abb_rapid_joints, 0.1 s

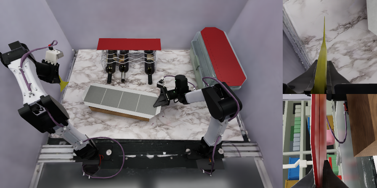R joints 19 109 44 33 -82 57, 236 -40 112, -23 97 -7, 3 -6 -100, 3. L joints 34 103 111 -80 26 54, 331 472 229, 46 -21 -87, -41 -91 0, 7. Camera -110 43 852, 49 -1 -87, -1 -100 0
T_ROB_R: MoveAbsJ [19.3,109.3,44.1,33.4,-82.3,56.7], vmax, fine, tool0;
T_ROB_R: g_MoveTo 3.0;
T_ROB_L: MoveAbsJ [33.5,103.1,110.9,-80.2,26.4,53.5], vmax, fine, tool0;
T_ROB_L: g_MoveTo 7.2;

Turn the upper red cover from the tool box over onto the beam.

T_ROB_R: MoveAbsJ [19.7,109.3,43.8,28.1,-85.4,53.4], vmax, fine, tool0;
T_ROB_R: g_MoveTo 0.0;
T_ROB_L: g_MoveTo 0.0;
